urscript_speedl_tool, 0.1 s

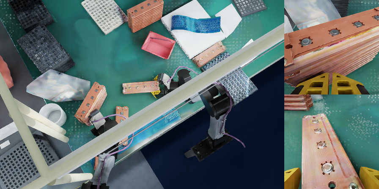R 66 1313 449, -92 36 17, 21 7 98, 68. L -224 1231 267, -54 42 72, 80 1 60, 0. Camera 1349, 0 96 29, 100 0 0

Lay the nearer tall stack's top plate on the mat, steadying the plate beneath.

speedl(in_tool([-0.024, -0.001, 0.006, 0.00, 0.00, 0.00]), a=5) # right
rq_move(140) # right
speedl(in_tool([0.000, 0.000, 0.000, 0.00, 0.00, 0.00]), a=5) # left
rq_move(255) # left
